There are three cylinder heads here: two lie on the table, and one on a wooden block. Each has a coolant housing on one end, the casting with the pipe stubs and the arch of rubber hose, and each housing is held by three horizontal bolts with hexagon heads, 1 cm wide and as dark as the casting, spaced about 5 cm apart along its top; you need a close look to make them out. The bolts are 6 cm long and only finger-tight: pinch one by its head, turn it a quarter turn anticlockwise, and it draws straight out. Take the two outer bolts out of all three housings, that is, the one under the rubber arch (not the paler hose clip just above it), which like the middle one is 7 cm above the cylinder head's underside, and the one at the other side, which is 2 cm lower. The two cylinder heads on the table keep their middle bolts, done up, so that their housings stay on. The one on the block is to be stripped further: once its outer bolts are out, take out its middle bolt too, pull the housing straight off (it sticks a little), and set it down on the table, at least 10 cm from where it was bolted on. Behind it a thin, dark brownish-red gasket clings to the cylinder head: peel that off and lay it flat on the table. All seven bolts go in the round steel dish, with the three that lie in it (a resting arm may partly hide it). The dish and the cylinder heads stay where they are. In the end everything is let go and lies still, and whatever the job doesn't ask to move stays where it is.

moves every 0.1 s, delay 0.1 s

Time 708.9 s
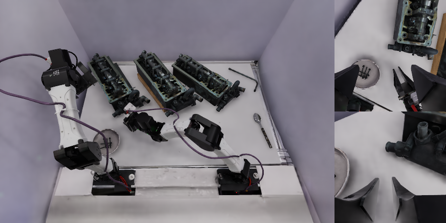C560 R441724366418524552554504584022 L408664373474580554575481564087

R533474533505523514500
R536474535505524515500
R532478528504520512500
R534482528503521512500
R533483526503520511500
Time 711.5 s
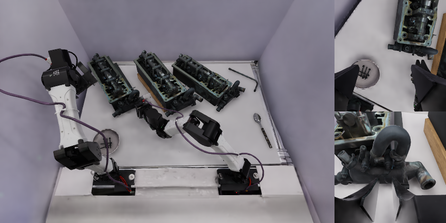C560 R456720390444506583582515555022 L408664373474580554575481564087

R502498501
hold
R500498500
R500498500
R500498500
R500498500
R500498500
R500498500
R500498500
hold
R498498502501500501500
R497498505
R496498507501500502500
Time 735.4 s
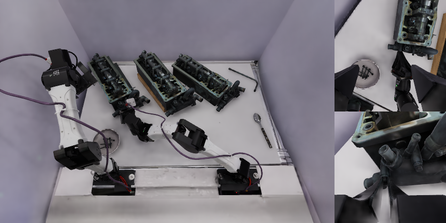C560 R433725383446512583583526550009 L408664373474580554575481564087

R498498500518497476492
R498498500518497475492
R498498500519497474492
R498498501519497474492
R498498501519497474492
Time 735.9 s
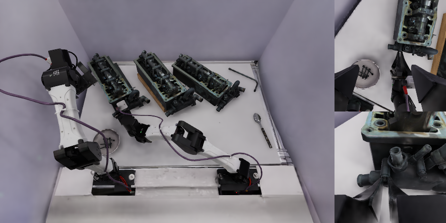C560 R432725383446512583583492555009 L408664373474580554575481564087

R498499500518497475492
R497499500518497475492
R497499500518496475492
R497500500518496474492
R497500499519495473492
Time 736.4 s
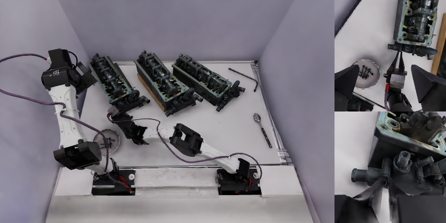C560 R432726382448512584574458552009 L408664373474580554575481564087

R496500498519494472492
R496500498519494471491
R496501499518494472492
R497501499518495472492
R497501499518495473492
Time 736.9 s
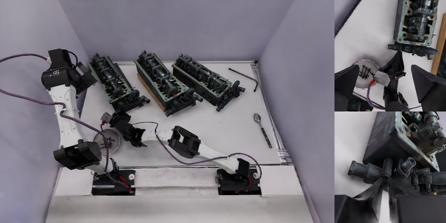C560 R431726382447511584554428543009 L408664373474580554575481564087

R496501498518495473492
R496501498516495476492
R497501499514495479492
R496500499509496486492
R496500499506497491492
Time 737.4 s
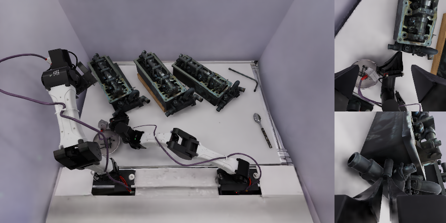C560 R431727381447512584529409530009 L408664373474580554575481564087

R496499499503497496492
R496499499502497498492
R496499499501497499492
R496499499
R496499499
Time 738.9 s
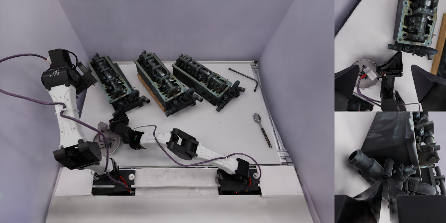C560 R431727381447512584522406526009 L408664373474580554575481564087

R509493482497499506492
R513493482494502508492
R514492481490504514492
R514491480487505518492
R514490479486506520492
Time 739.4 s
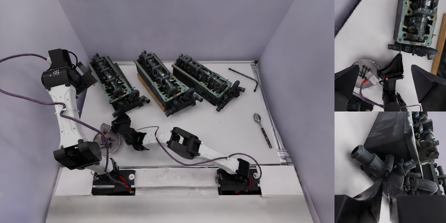C560 R433727378444511582526408530009 L408664373474580554575481564087

R515490479485506522492
R515489479486506521492
R516489478487506519492
R510483480491506515492
R506476481494506512492
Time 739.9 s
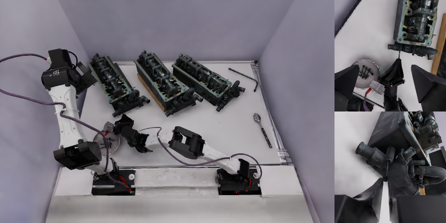C560 R436727374442512581543420542009 L408664373474580554575481564087

R494467483497505511492
R485457484498503511492
R475445480496500511492
R465435473494496513492
R468440472495495514492
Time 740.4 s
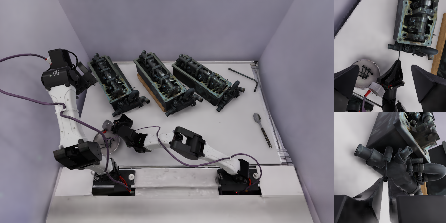C560 R436724373447515583546423544009 L408664373474580554575481564087

R466434461492489516492
R466435461494488519492
R467436462496488520492
R468437462497488520492
R468437462498488520492
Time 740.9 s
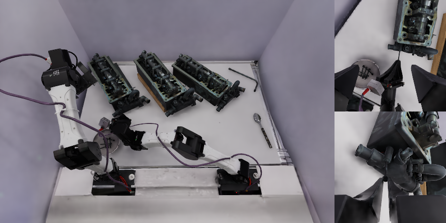C560 R435724373450522584544424547009 L408664373474580554575481564087

R468437462498488520492
R468437462498488520492
R469438463499488520492
R469438463499488519492
R469438463500488519492
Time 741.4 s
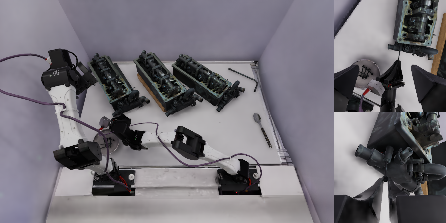C560 R435723373450523583545425548009 L408664373474580554575481564087

R469438463500488519492
R469438463500487518492
R469438463500488518492
R469438463500488518492
R500500500500500500492
hold
R498498498
R498497497
R498498497501499502492
R499499497502499502492
R499500497504498504492
R500502497506498505492
R501503496509497507492
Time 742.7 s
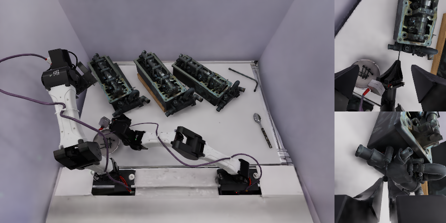C560 R435724373450522583546425548009 L408664373474580554575481564087

R501504496510497508492
R503504494509497507492
R504503493508498507492
R506501489506499505492
R508499486504499504492
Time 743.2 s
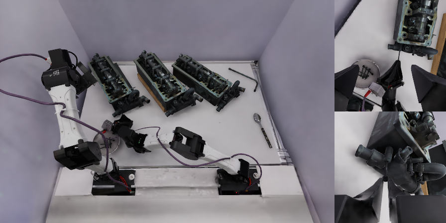C560 R436725372446513583548424543009 L408664373474580554575481564087

R508499486503500503492
R508498485
R509496484
R510495483
R509495483
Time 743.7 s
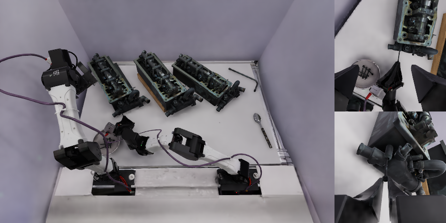C560 R437725370444508583550424541009 L408664373474580554575481564087

R509494484
R510493486
R516493497500505499492
R520492507500508500492
R520493511500509500492
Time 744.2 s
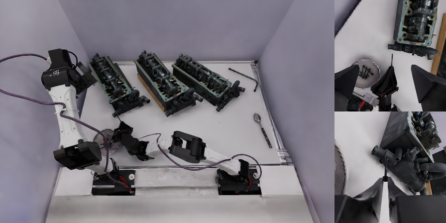C560 R435725362438509578547424545009 L408664373474580554575481564087

R520495511500509500492
R520496511500509499492
R520496511500509499492
R518496511500509499492
R515495510500508500492
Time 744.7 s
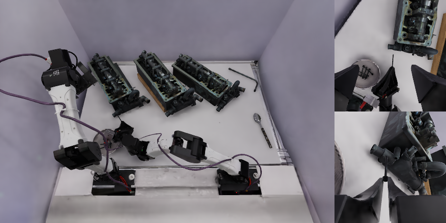C560 R436725362439509579547424545009 L408664373474580554575481564087

R511498508500506500492
R507502505500504499492
R504504503
R502504502
R500504501
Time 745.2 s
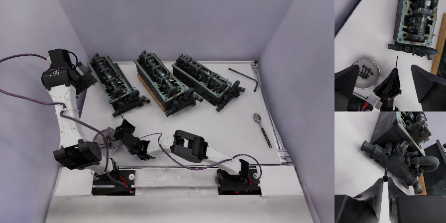C560 R439722364444508583550424541009 L408664373474580554575481564087

R499504500
R499504499
R499504499
R499504499
R499504499
R499504499
R499504499
R499504499
R500503500
R500503500
R500500499
R500497498
R498487496501500502492
R496478495502500504492
R488465494502498508492
R481451493502497512492
R475447489497492513492
R471446486491488513492
R471459479484484509492
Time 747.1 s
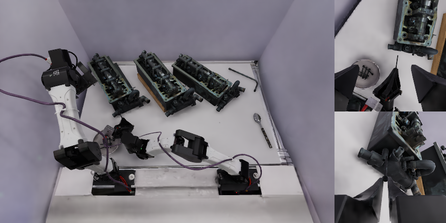C560 R436718364443506582553427542009 L408664373474580554575481564087

R470468476480483506492
R470479472478482502492
R470489469477482499492
R474494467476481497492
R477494465476481496492
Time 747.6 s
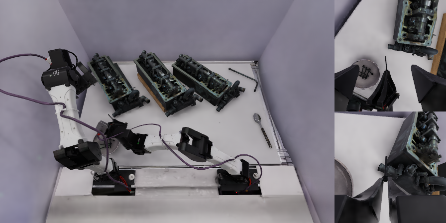C560 R427712357429520567546441566009 L408664373474580554575481564087

R481494463476481495492
R484493462477482495492
R488497459477482495492
R492503457477482494492
R498512459480484495492
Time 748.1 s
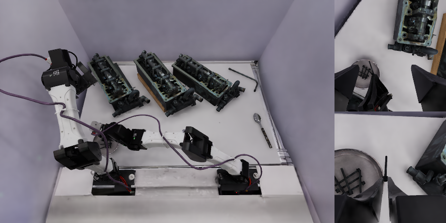C560 R421714346420541544527459587009 L408664373474580554575481564087

R501514463484487497492
R502512468488489499492
R502507475492492500492
R499499481494494502492
R495491486497496504492
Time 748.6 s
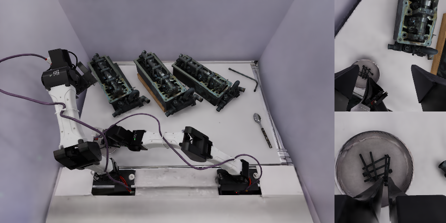C560 R423725337419553526513474596009 L408664373474580554575481564087

R494491488498497505492
R494494489499497505492
R495496489499497504492
R494493490499497504492
R493493491500497504492
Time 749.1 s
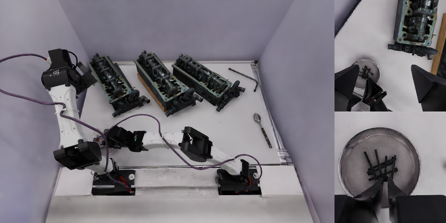C560 R423727335419553523512476596009 L408664373474580554575481564087

R492496492500498504492
R492497492500498504492
R493497492500498504492
R494498492500498503492
R495499492500498503492
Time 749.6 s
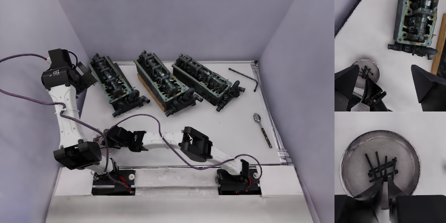C560 R422726335418552522512477597009 L408664373474580554575481564087

R495499492
R495499492
R495498493
R496498494
R497499495
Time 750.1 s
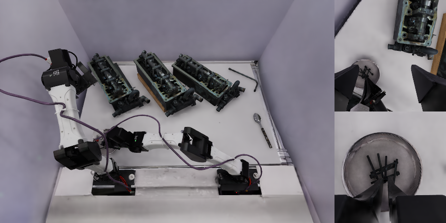C560 R422726334416550522511477597009 L408664373474580554575481564087

R499501498
hold
R501502502
R501502502
R501502502
R501502501
R501502501
R501502501
R501502501
R501501501
R501501501500500499514
R501501501500500499514
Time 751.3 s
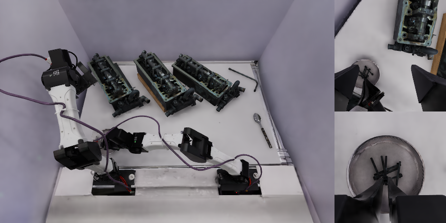C560 R421725333416550521510477597009 L408664373474580554575481564087

R501495501500500499513
R501490501
R502477502
R502463502
R508453508500503502500
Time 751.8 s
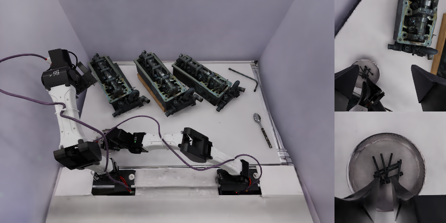C560 R422726332417552520510477597021 L408664373474580554575481564087

R514443515500505504500
R526444521500507506500
R536447525499509507500
R542454530499510508500
R541459531500511510500
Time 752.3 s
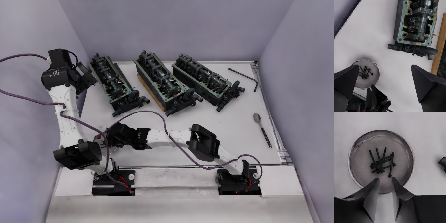C560 R429716335418552522513479597021 L408664373474580554575481564087

R539462528500511512500
R539463524501511513500
R528464519501509512500
R528462518502509514500
R530463519502510514500
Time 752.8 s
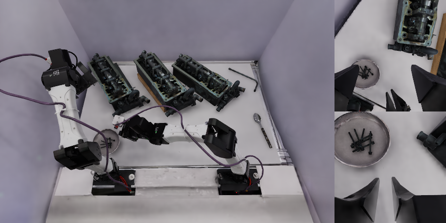C560 R446712342418549530525483595021 L408664373474580554575481564087

R540467519502511514500
R531468519502510513500
R531466521503511514500
R531467520503511514500
R540473520502511514500
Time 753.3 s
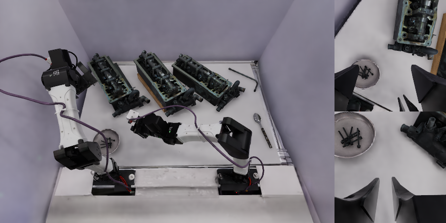C560 R459708346417541538535486593021 L408664373474580554575481564087

R532473518502509512500
R533473520503510513500
R533474519503510513500
R542480518502511513500
R533480516502509511500
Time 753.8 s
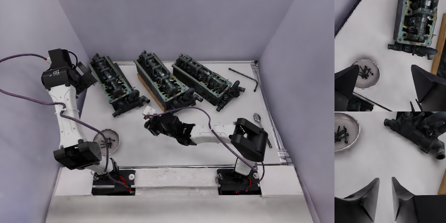C560 R473706351418535546545490589021 L408664373474580554575481564087

R533480518503510512500
R534482517503510512500
R543488517502511512500
R535487515502509510500
R533485517503509511500
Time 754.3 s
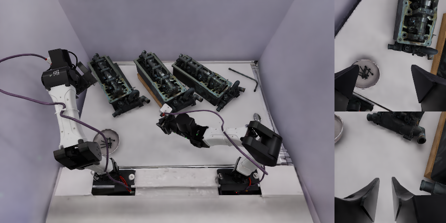C560 R488707355421529554555495583021 L408664373474580554575481564087

R533485517503509512500
R540491518503510512500
R533490516503508510500
R531487518503508511500
R530485518504507512500
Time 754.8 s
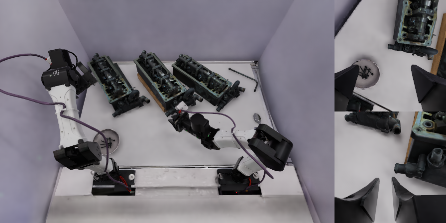C560 R503708361427523564566500575021 L408664373474580554575481564087

R537488520503509512500
R530489518503507511500
R529488518504507510500
R529488518504507511500
R536492520503508510500
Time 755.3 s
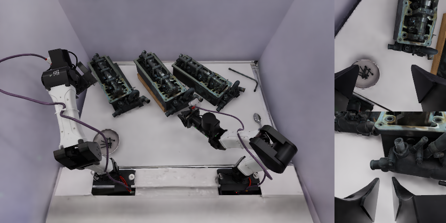C560 R516708368433516572574506567021 L408664373474580554575481564087

R529492517503507509500
R528492517503506508500
R527494515503506507500
R527498515502506506500
R526503516501506505500
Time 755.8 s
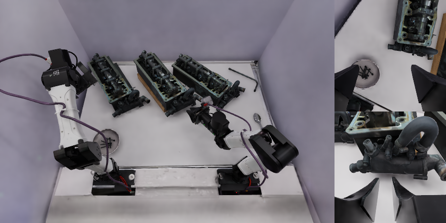C560 R529708375440510580580512559021 L408664373474580554575481564087

R519504515501504504500
R516503513501503503500
R510500509501502503500
R502497508
R497498509
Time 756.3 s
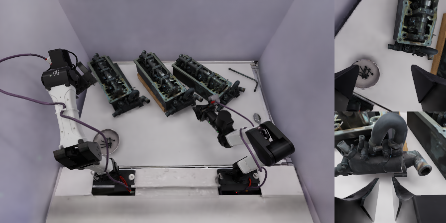C560 R536710380445508583583515553021 L408664373474580554575481564087

R495500511
R496497511
R494491514503500501500
R493487515504500502500
R494487515504500502500
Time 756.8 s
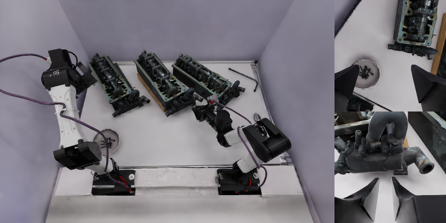C560 R535712381445511583583516553021 L408664373474580554575481564087

R495490513504500501500
R496490512503500501500
R496490511504500501500
R496489511504500501500
R497492509503500501500
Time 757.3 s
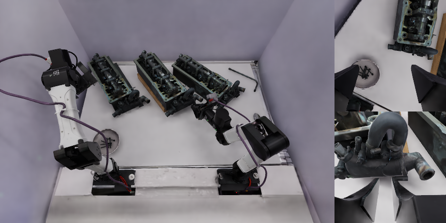C560 R534712383445510583583516553021 L408664373474580554575481564087

R498491508503500501500
R498490509503501501500
R498490508503500501500
R498491507503500501500
R500496505
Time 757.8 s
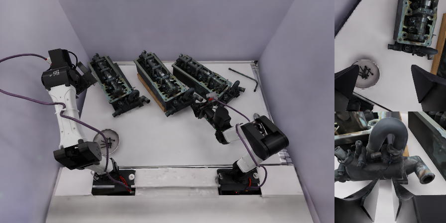C560 R534710384445508583583516554021 L408664373474580554575481564087

hold
hold
hold
R500498500
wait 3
R499498502
R498496504
R497495506501500500500
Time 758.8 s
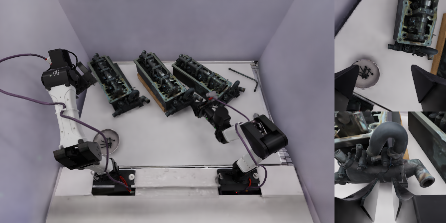C560 R533709385445507583583516554021 L408664373474580554575481564087

R497497507501499500500
R497502506
R496505506
R496505505
R497503504
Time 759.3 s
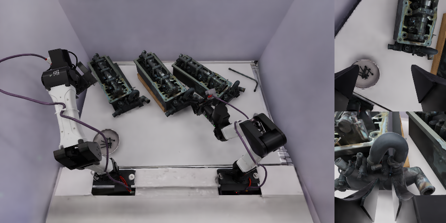C560 R532708388444505583582516555021 L408664373474580554575481564087

R497503503
R498504503
R497505503
R498505503
R498505502
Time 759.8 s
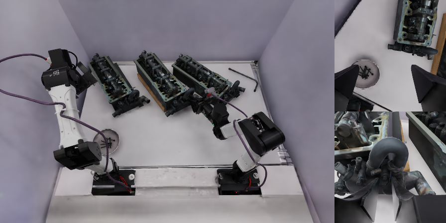C560 R531707390444504583582516555021 L408664373474580554575481564087

R498505502
R498505501
R498506501
R499506501
R499506501
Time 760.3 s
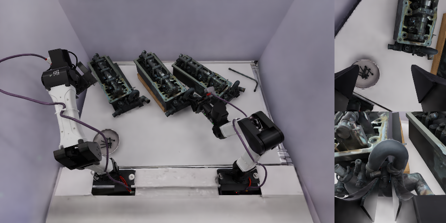C560 R531707390444504583582516555021 L408664373474580554575481564087

R500507501
R500507500
R500506500
R500504500
R501503500
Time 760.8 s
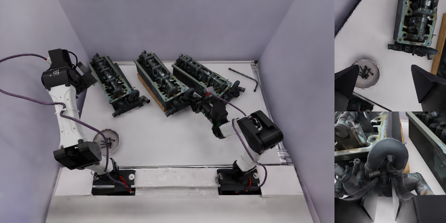C560 R530708391444504583582516555021 L408664373474580554575481564087

R501503500
R501503500
R501503500
R501502500
hold
hold
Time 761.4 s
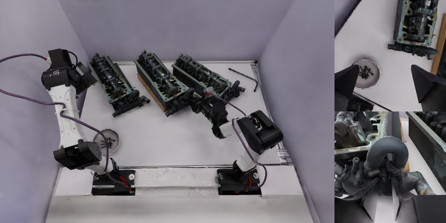C560 R530708391444506583582516555021 L408664373474580554575481564087

hold
hold
R499500499500500500478
R498501499500500500478
R498501499500500499486
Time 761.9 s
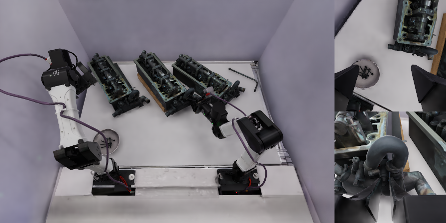C560 R530709391444506583582516555012 L408664373474580554575481564087

R499501500500500499490
R498501500501500498490
R498501499502500496490
R498501499506500491490
R498501499509499486490
R497501498514499479490
R497501498517499475490
